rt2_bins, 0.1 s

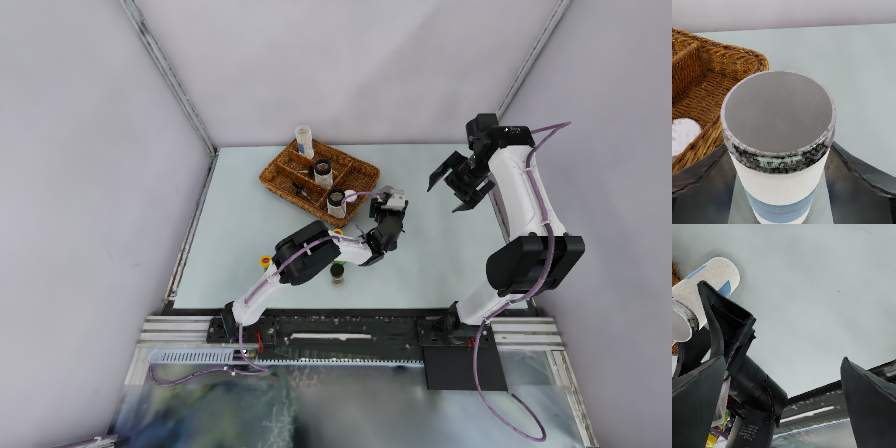R 327 -276 225, 26 3 -97, -68 -70 -20, 83. L 405 -135 105, 100 -9 0, -9 -100 0, 59. Camera -119 10 848, 50 3 -87, 1 -100 -2

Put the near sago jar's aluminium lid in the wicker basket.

0 124 129 128 130 131 123 6 128 128 135 128 125 128 203
